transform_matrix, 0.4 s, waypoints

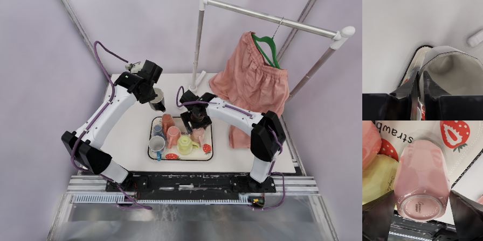R 256 -41 111, 20 9 -98, 41 -91 0, 75. L 342 195 265, 60 27 -75, 44 -90 2, 6. Camera -112 16 856, 49 3 -87, 1 -100 -3
right matrix: 0.890 0.408 0.202 0.256 0.399 -0.913 0.088 -0.041 0.220 0.002 -0.975 0.111; gripper: 0.075
left matrix: 0.667 0.435 0.605 0.342 0.339 -0.900 0.274 0.195 0.664 0.022 -0.748 0.265; gripper: 0.006

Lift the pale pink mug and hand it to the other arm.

right matrix: 0.884 0.412 0.221 0.262 0.398 -0.911 0.109 -0.045 0.246 -0.008 -0.969 0.169; gripper: 0.034
left matrix: 0.691 0.382 0.614 0.341 0.299 -0.924 0.239 0.174 0.659 0.019 -0.752 0.263; gripper: 0.000
